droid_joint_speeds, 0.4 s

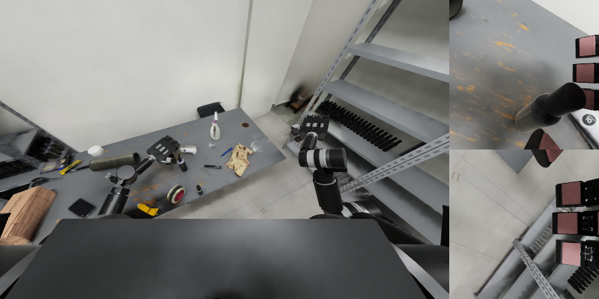R joints 130 -77 -110 -104 -39 73 18, 626 -487 322, 76 15 -63, 16 -99 -4, 40, tips -23 92 160, -33 131 159, -39 153 137, -35 171 109. L joints 67 74 98 78 101 27 90, 642 378 109, 16 -64 -75, -96 -27 2, 69, tips -25 -97 159, -16 -170 179, -22 -191 154, -21 -210 126. Torso joints 10. Base. Camera 113 -3 867, 61 -1 -79, 0 -100 1

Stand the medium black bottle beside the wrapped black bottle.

[0.00, 0.00, 0.00, 0.00, 0.00, 0.00, 0.00, 0.67, 0.000, 0.000, 0.000, 0.000, 0.000, 0.000, 0.000, 0.000, 0.000, 0.000, 0.000, 0.000, -0.07, -0.12, 0.08, -0.32, -0.66, -0.04, 0.58, 0.44, 0.000, 0.000, 0.000, 0.000, 0.000, 0.000, 0.000, 0.000, 0.000, 0.000, 0.000, 0.000, 0.000, 0.000, 0.000, 0.000]
